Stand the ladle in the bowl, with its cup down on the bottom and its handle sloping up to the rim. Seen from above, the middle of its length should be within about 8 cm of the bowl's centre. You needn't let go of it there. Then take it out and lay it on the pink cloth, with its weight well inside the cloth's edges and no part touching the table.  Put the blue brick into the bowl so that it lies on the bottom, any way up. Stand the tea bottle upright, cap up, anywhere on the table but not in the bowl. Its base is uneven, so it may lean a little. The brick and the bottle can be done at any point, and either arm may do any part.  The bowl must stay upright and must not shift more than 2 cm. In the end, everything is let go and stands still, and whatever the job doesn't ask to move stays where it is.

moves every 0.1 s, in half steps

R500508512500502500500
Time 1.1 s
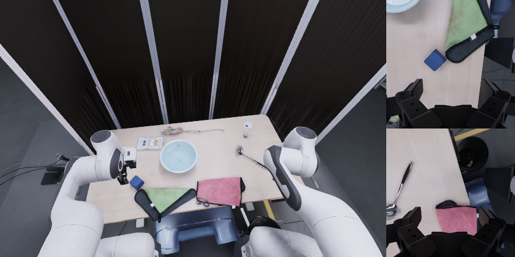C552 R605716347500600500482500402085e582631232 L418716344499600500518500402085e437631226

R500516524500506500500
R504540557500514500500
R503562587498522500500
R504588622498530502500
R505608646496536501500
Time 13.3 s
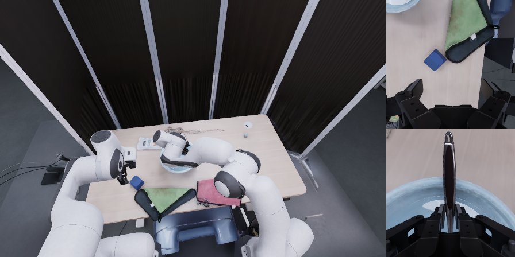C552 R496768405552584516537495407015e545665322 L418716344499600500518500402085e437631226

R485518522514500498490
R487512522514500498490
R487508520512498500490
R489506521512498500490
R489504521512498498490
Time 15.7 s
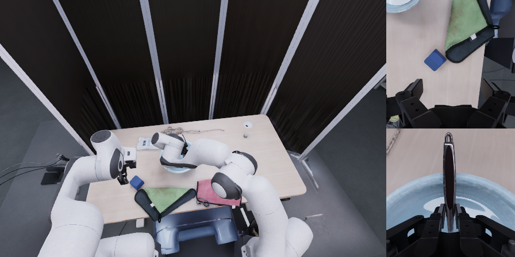C552 R494770408552582522538500407015e544667322 L418716344499600500518500402085e437631226

R514408500491500521490
R529386482485502530490
R542374460483504536490
R571396415482510540490
R595424379484514542490
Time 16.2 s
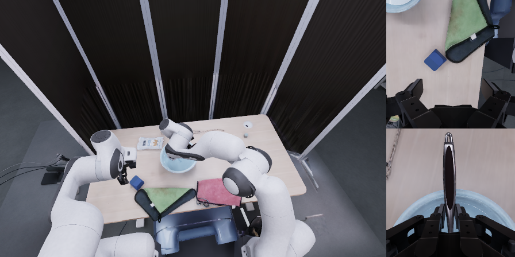C552 R498754408537592514532501405015e555654319 L418716344499600500518500402085e437631226

R619460340484520542490
R636482316486522542490
R648500304488524539490
R653510300493524535490
R650524304498524526490
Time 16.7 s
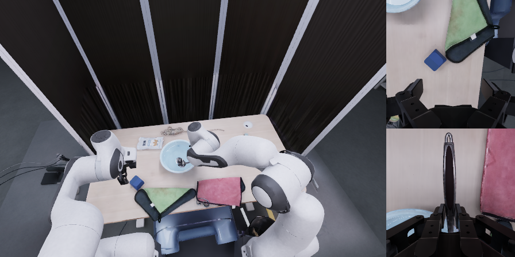C552 R518755383513599500516498401015e572634301 L418716344499600500518500402085e437631226

R647538309501524520490
R638550318504522515490
R632560329504520511490
R614566359505518507490
R598570385505514505490
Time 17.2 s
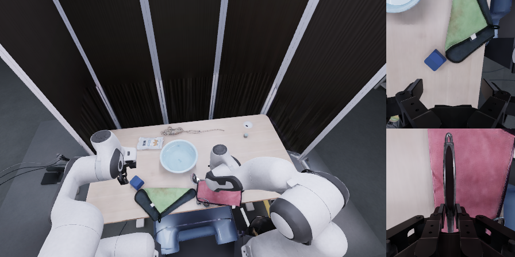C552 R539767356504600498502498400015e578626283 L418716344499600500518500402085e437631226

R568570423505508505490
R543570452503506505490
R526560476
R516552488
R511540494
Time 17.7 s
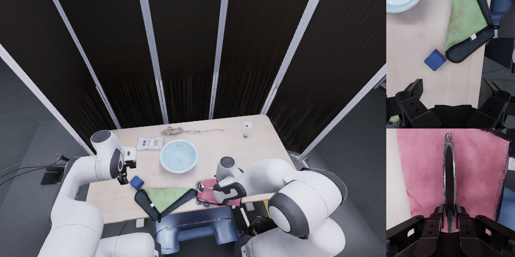C552 R545778348502600499500499400015e579627286 L418716344499600500518500402085e437631226

R509528495
R507514497
R507506497
R506500499
R506498499
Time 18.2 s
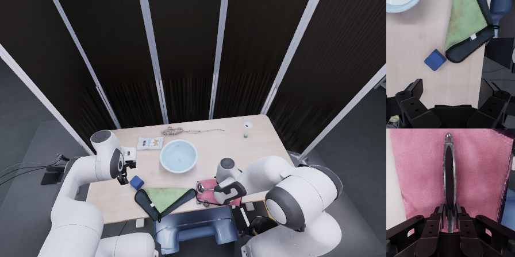C552 R545781348502600499500499400015e578628290 L418716344499600500518500402085e437631226

R506498499
R507498497
R507500497
R505500495
R503500494
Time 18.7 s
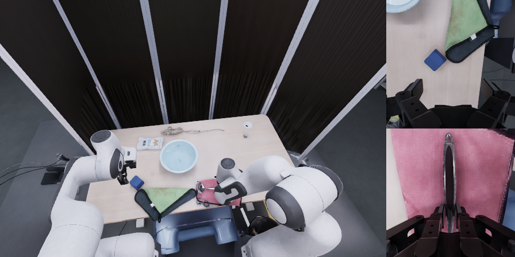C552 R545781348502600499499499400015e579628290 L418716344499600500518500402085e437631226

R503498494
R501498496
hold
hold
R500496500
R500496500
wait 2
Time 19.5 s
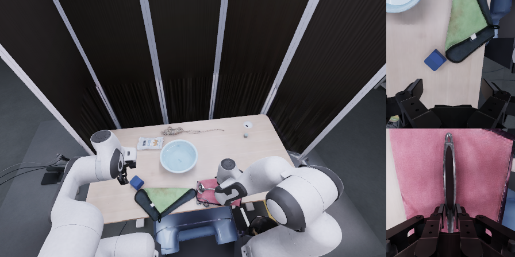C552 R546781348502600500499500400015e579628290 L418716344499600500518500402085e437631226

R500498498500500498521
R500498498500500498521
R500500500500500500521
R500500498500500500513
hold
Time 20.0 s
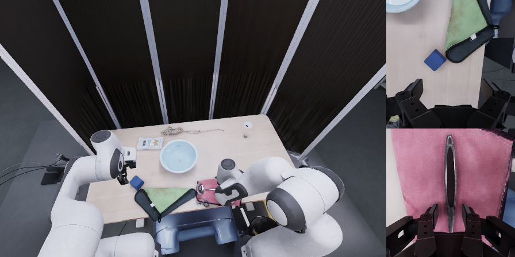C552 R546781348503600500499500400036e579627289 L418716344499600500518500402085e437631226

hold
R498492498
R498480500
R500450500
R504424499
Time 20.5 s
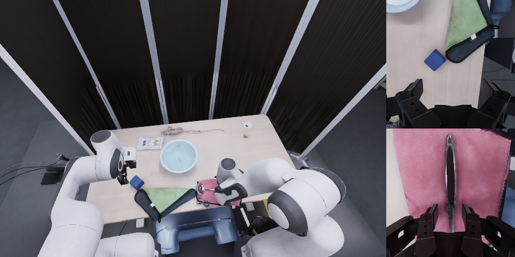C552 R545778348502600501498501400036e579627285 L418716344499600500518500402085e437631226

R525394496498504500505
R541372496498508500505
R572364492500518500514
R597362488500526502510
R622368484499534504519
